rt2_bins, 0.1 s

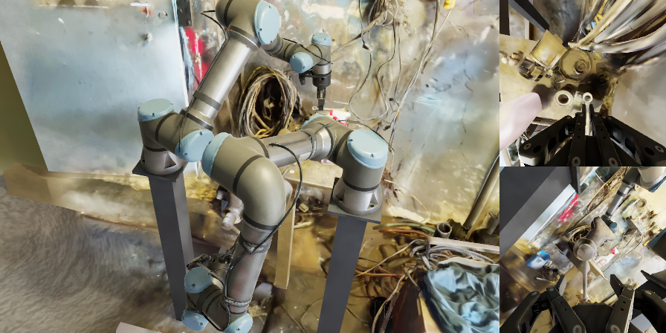R -147 39 34, 100 -4 0, -3 -66 75, 88. L 589 -125 131, 1 -7 -100, 98 18 0, 9. Camera -1098 -297 1243, 73 21 -66, 28 -96 0

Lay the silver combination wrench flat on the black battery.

0 128 128 128 128 128 128 0 128 128 127 128 128 128 254
